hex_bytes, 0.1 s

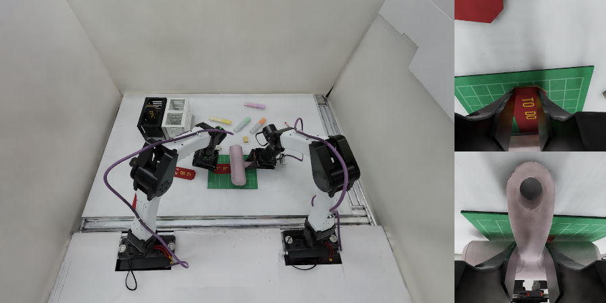R 103 823 435, -37 93 -2, 7 1 -100, 29. L -63 830 425, -16 99 1, 11 0 99, 24. Camera 852, 0 85 52, 100 0 0

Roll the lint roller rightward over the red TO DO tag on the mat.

8428057F58028087F9FFF807800802800800800B9E
